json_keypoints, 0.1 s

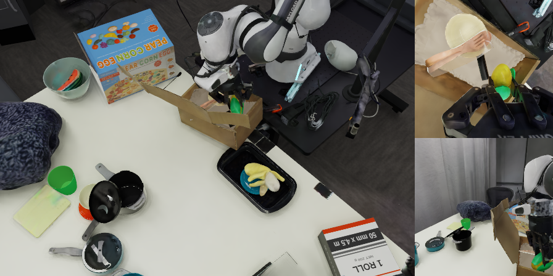R 337 76 144, -19 14 -97, -69 69 23, 33. Camera 904 593 1132, -35 -41 -84, -75 66 -1
{"arm": {"points": [359.5, 59.8, 260.8, 355.2, 57.8, 137.9, 318.5, 94.5, 150.2]}}

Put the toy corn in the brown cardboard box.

{"arm": {"points": [339.4, 58.5, 223.8, 323.1, 66.9, 104.8, 310.3, 81.6, 109.3]}}
